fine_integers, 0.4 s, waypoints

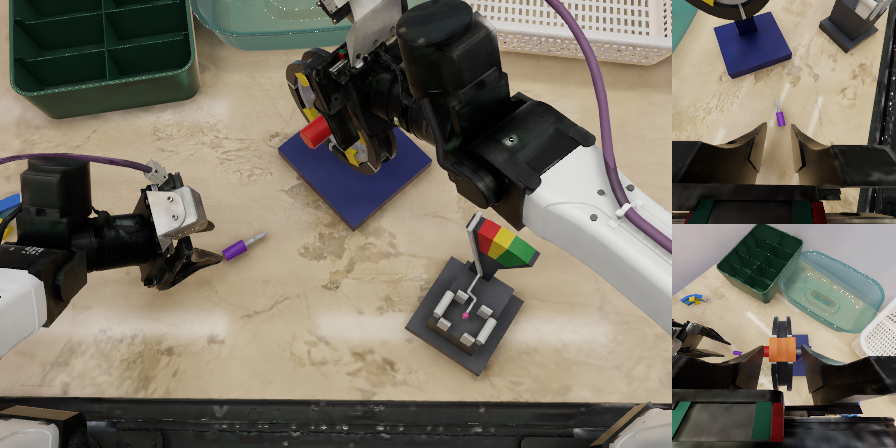R 368 2 232, 65 60 -46, 68 -73 0, 62. L 252 160 64, 30 -82 -48, -94 -34 -1, 38. Camera -2 -2 848, 33 1 -94, 1 -100 -1
36837,220,23212,-22381,-8846,-13552,6246,25203,15975,6407,18740,-13215,11164,3783

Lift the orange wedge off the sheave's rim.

36977,117,23896,-22179,-8756,-13779,6208,25204,15970,6416,18735,-13215,11166,3874
